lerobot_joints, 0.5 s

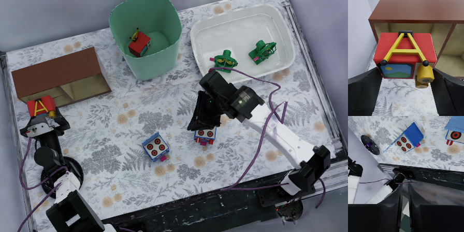R joints 31 97 97 -65 -22 62, 274 -32 238, 13 51 -85, -41 -75 -51, 8. L joints 20 100 39 59 18 0, 461 420 163, 100 5 -2, 5 -100 1, 76. Camera 57 88 1387, 22 -6 -97, -27 -96 0
{"right_j1.pos": 30.8, "right_j2.pos": 97.4, "right_j3.pos": 96.5, "right_j4.pos": -65.3, "right_j5.pos": -22.4, "right_j6.pos": 62.3, "right_grip.pos": 9, "left_j1.pos": 19.8, "left_j2.pos": 100.0, "left_j3.pos": 39.2, "left_j4.pos": 59.0, "left_j5.pos": 17.5, "left_j6.pos": -0.1, "left_grip.pos": 82}

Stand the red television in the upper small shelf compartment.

{"right_j1.pos": 30.8, "right_j2.pos": 97.4, "right_j3.pos": 96.5, "right_j4.pos": -65.3, "right_j5.pos": -22.4, "right_j6.pos": 62.3, "right_grip.pos": 9, "left_j1.pos": 18.8, "left_j2.pos": 101.0, "left_j3.pos": 39.0, "left_j4.pos": 58.3, "left_j5.pos": 17.1, "left_j6.pos": 0.0, "left_grip.pos": 37}
